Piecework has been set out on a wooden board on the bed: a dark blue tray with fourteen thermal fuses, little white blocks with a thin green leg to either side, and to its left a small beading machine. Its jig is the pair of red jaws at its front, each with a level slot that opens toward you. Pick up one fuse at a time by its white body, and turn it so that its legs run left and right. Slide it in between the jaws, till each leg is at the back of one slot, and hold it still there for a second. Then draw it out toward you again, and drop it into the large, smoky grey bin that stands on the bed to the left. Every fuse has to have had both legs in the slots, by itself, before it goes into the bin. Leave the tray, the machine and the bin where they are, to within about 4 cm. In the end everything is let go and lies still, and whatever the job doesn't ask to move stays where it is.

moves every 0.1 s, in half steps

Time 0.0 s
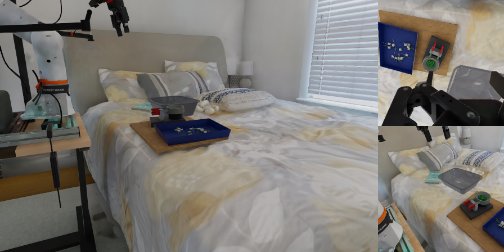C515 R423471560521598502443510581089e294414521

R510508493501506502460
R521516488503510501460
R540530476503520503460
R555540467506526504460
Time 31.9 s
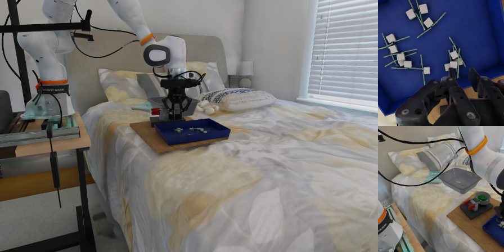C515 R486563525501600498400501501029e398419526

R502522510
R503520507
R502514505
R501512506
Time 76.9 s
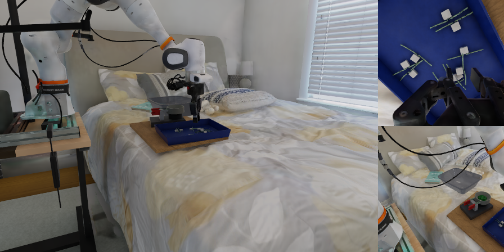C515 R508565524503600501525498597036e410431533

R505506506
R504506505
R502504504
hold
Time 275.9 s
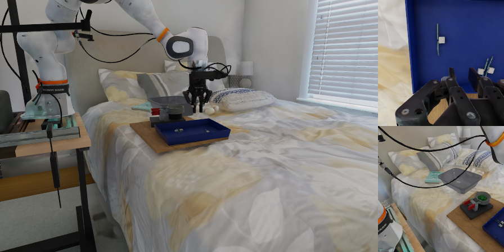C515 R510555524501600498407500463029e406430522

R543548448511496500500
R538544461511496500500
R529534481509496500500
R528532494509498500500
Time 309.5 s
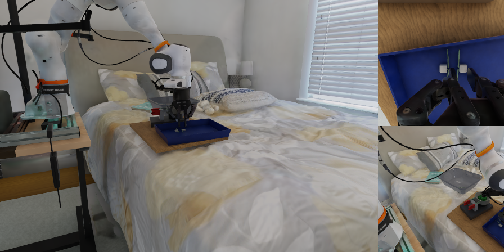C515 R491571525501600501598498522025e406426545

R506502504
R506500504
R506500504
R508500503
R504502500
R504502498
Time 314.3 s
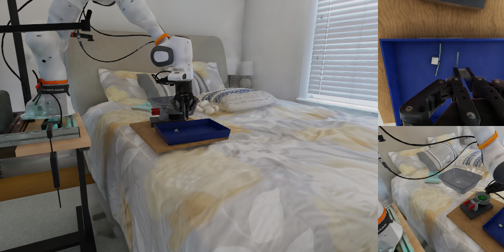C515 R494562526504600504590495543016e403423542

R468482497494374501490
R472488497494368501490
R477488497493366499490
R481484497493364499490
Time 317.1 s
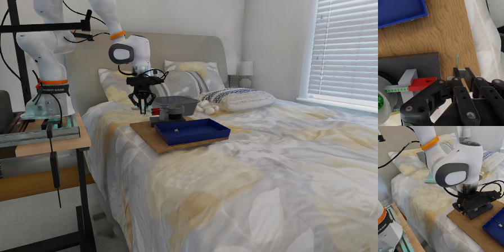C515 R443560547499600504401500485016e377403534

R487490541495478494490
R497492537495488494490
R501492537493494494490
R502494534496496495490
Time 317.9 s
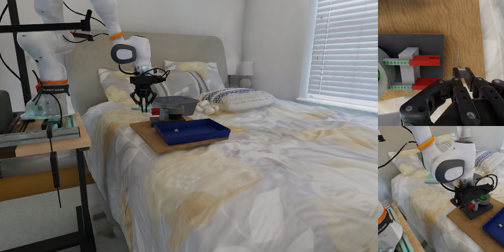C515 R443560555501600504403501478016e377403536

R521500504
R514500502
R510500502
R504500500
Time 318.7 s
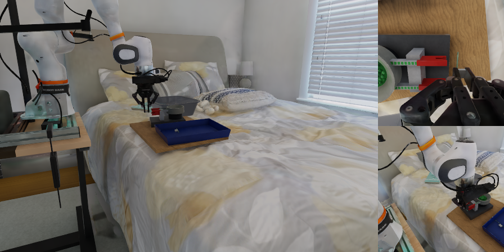C515 R446560556502600503402502478016e379404537

R508504503
R504502500
R504502498
hold
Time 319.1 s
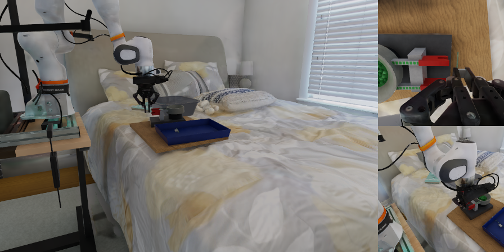C515 R446561556502600503402502478016e380404537

hold
hold
hold
hold
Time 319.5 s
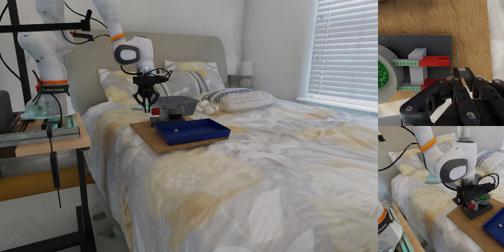C515 R447561556502600502402502478016e380404537

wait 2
R504500500
R510502502
R515502504
R518502505
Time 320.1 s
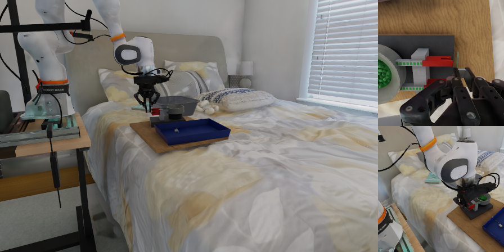C515 R448561556502600502402503478016e380405537

R518502505
R520502504
R517502503
R517502503
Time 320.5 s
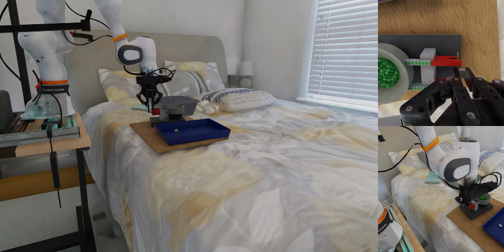C515 R451561557503600502402503478016e382406537

R517502503
R514500502
R512500501
R507500501
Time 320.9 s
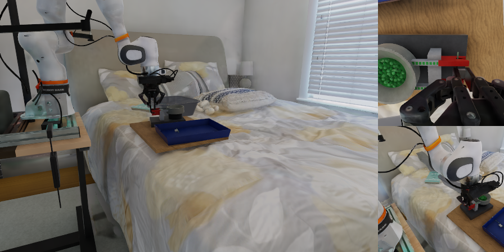C515 R453561558503600502402503478016e383406536

hold
hold
hold
hold
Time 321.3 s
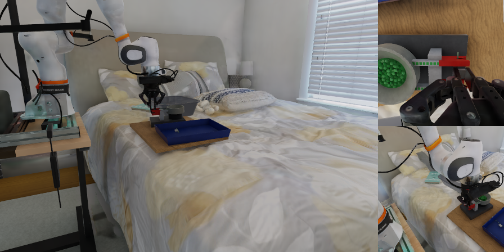C515 R454561558502600502402503478016e383406536

hold
hold
hold
hold
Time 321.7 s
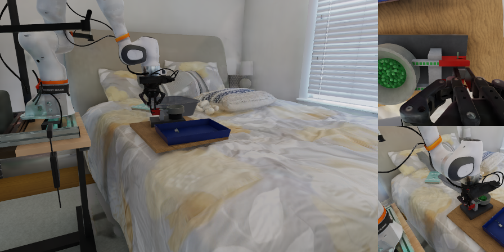C515 R454561558502600502402502478016e383406536

hold
hold
hold
hold
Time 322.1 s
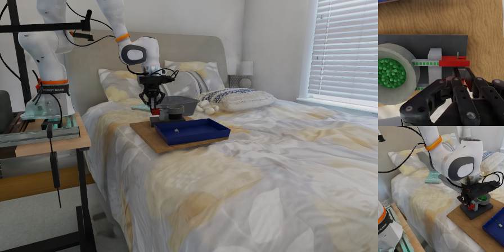C515 R454561558502600502402502478016e383406536

hold
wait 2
R488502497
R478502495
R458502490
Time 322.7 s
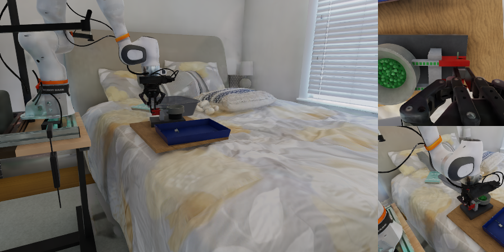C515 R453561558501600502402502478016e383406536

R439504486
R418496482
R398490478
R399464484
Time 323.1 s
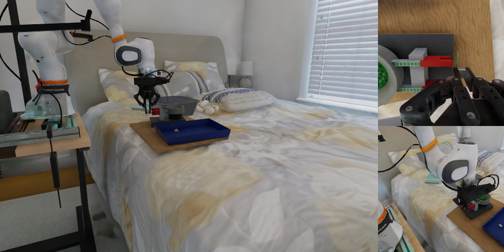C515 R445562557500600502402501479016e380405537

R415434492
R448412510
R469404518496496495490
R488426536493496499490
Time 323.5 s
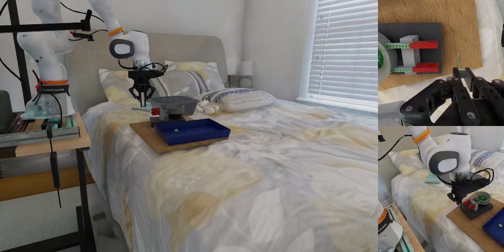C515 R441553561501600504402502479016e369400541

R503450551493496499490
R512472560
R523488571
R530496577
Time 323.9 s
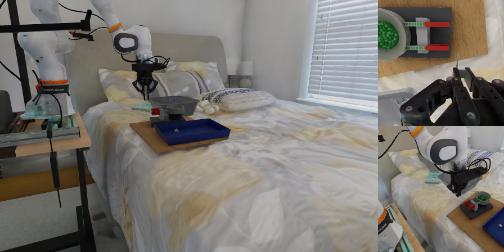C515 R445547570503600501403503478016e366399545

R532504578
R537508582
R537510584501500506490
R538510581501500506490
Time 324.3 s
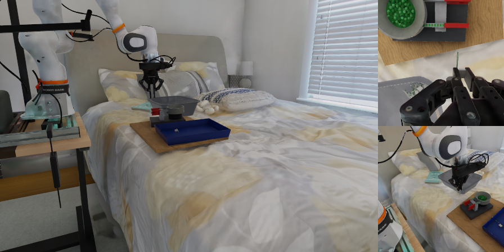C515 R451546582503600501403503478016e372401545

R541508582501500506490
R543508582
R542510580
R544512579
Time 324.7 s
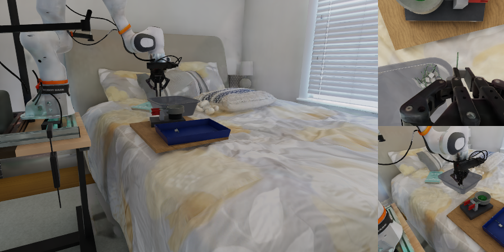C515 R457546595502600501403502478016e381405546

R545514581
R543516577498500505490
R543520577
R543524577
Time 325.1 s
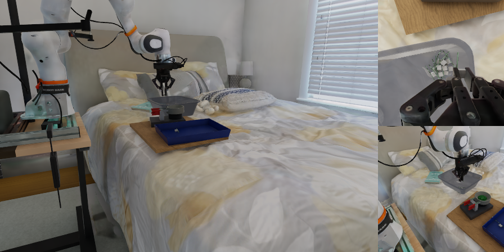C515 R464547607501600501402502478016e388410549

R542526573497500503514
R540526570497500503513
R530516533499500503513
R520506500
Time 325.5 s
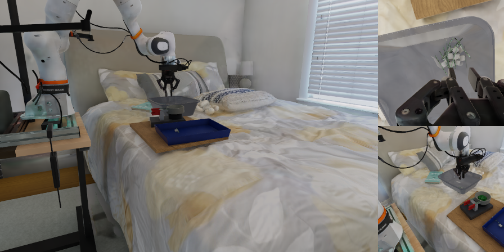C515 R469549617501600501402501478029e395416552

R514494457
R508484429
R505482408
R499480395
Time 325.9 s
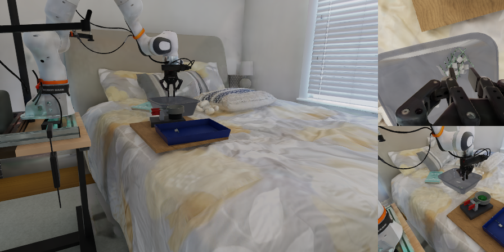C515 R474549609501600500402501480029e395416550

R491482390
R484484391503496503500
R480488395505496502500
R481490399505496502500
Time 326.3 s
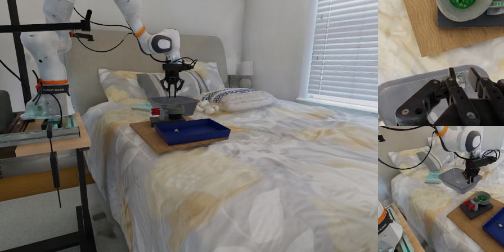C515 R476548593500600499402500480029e393413544

R481492399506496499500
R482492401506496499500
R484492404506496499500
R485492404505498498500
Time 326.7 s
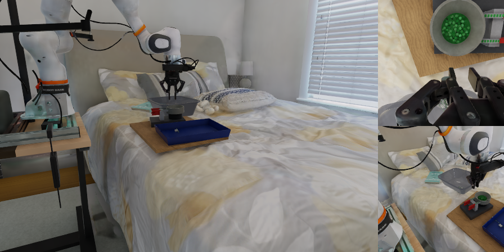C515 R477548578499600500402499479029e391411540

R485492404505498498500
R486492405505498498500
R486492405505496498500
R486492405507496497500
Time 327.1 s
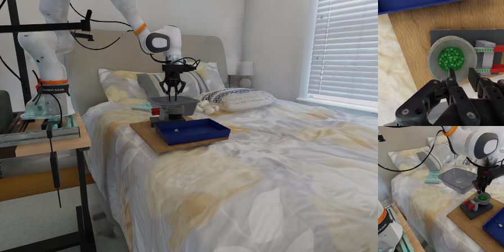C515 R478548563499600500402500479029e389410535

R487492407507496497500
R486494405507498497500
R487496407505498498500
R488498409505498498500
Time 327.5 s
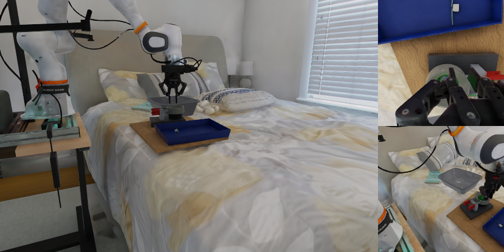C515 R479548548500600501402500480029e388410531

R488508414505496498500
R489516415507496497500
R491524421507496497500
R493542426508498499500
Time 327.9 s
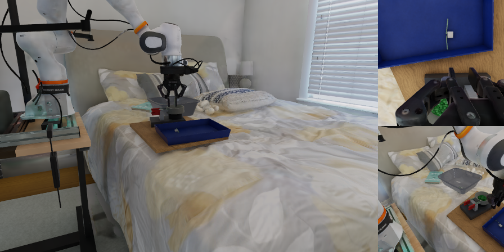C515 R479550534500600501402500479029e388411527

R497558434508498499500
R501564443508498499500
R504552461507496497500
R512548473507496497500
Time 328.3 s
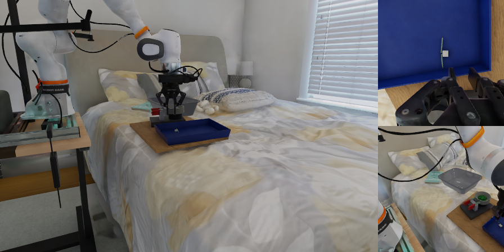C515 R479558525499600503402500480029e391414522

R516544482505496498500
R518540487505496496500
R516534491505496496500
R515530495503494497500
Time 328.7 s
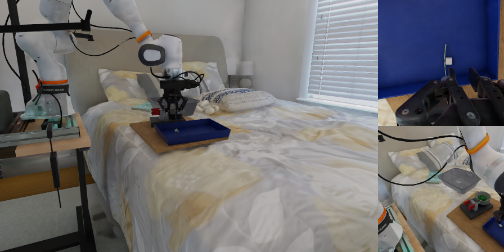C515 R481562523500600505402500481029e395418520

R515526500503494497500
R516522502501494497500
R515520504501494497500
R511516504
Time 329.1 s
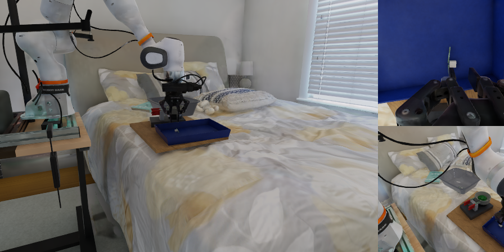C515 R483565523500600505402501480029e397420519

R506512504
R503508501
R500506500
R503508501
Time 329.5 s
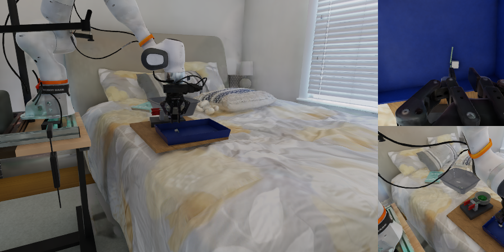C515 R484566523500600505402501479029e398421519

R505510502
R503510503
R505510502
R503506501
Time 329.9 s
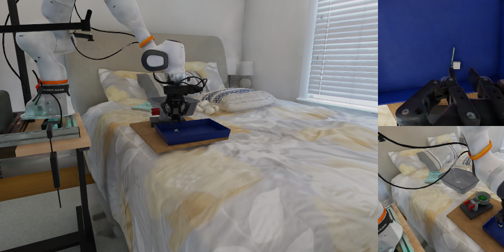C515 R484567523500600505402501478029e399422519

R503504501
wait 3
R502508499
R504518500
R504526500
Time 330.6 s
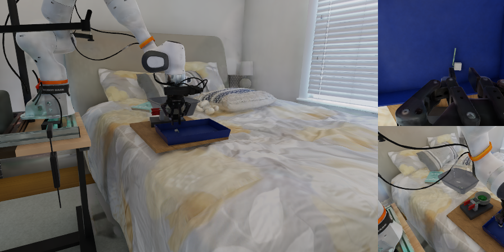C515 R485569523500600505402502478029e400423519

R504530500
R503528501
R503520501
R503516501
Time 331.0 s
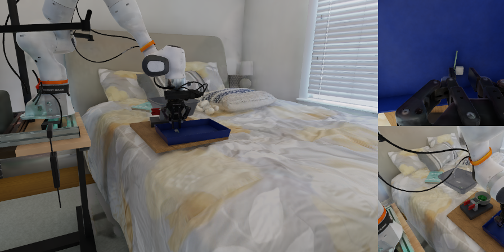C515 R485573523500600505403502477029e402426518

R503514503
R503514501
R501514502
R501514502
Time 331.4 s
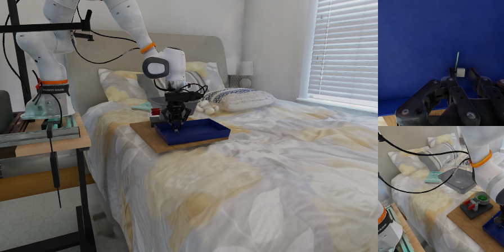C515 R485575524500600505403502477029e403427518

R501510502
R503506501
hold
hold
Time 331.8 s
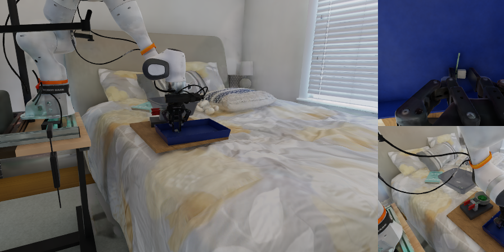C515 R485576524500600505403502477029e403428518

hold
hold
R498498501500504500472
R498498501500504500472
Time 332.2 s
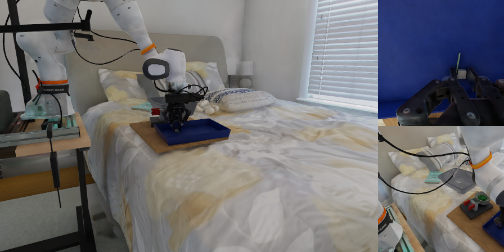C515 R485576524501600505403502477020e403428518

R498498501500502500476
R498498501500502500485
R498498501500500500485
R498498501500500500485
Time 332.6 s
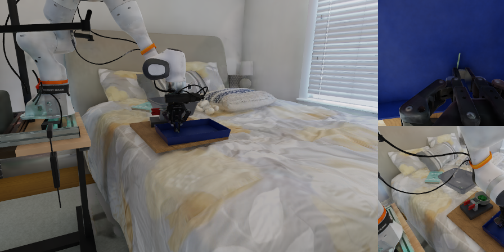C515 R485576524501600505402502478016e403427518

R490486502
R482474504
R482454504
R480436504
R471416509
R459404512
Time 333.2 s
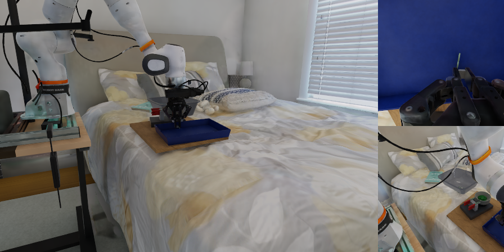C515 R486570524503600504403503477016e400424519

R428416519
R402434526504502505490
R385454532504502505490
R377468533
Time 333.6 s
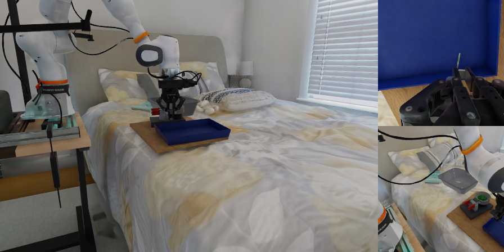C515 R477562527501600504403502477016e393416522

R378472535
R381474533
R383474532
R382474531
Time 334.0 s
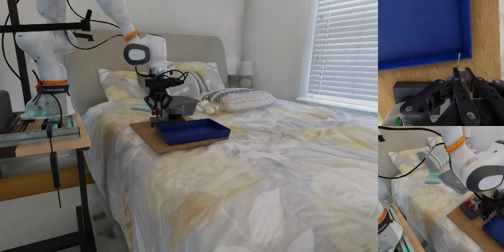C515 R463561532501600505402502478016e386410525

R386474529
R393476539
R400480551
R411482555499498498490
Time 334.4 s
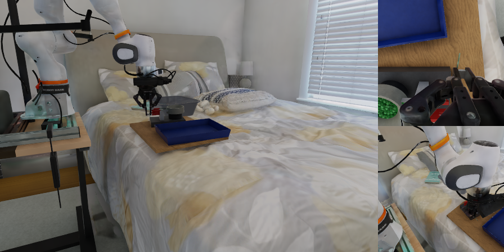C515 R450560539501600506402502478016e379405529

R430486564
R451490568
R467492567
R476494559
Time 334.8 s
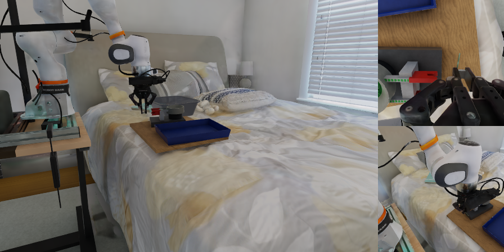C515 R443560549501600506403502477016e377403533

R483492540
R495494524
R505494515
R511494510
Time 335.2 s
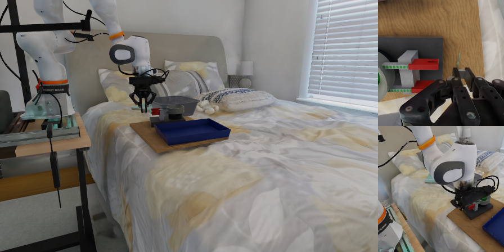C515 R443560554501600506402502478016e377403535

R516496511
R517498510
R517500508
R511502506
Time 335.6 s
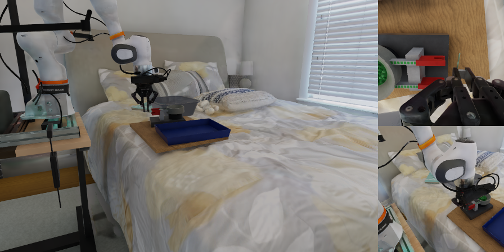C515 R445559556503600505402504478016e378403536

R505504502
hold
hold
R504504500
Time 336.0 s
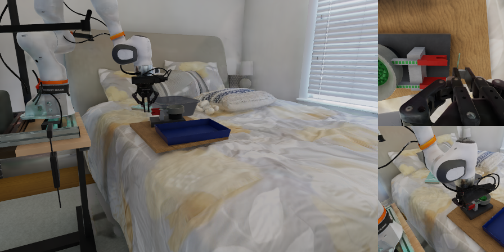C515 R446560556502600505402504478016e378404536

R507504501
R507506501
R505506502
R501504502
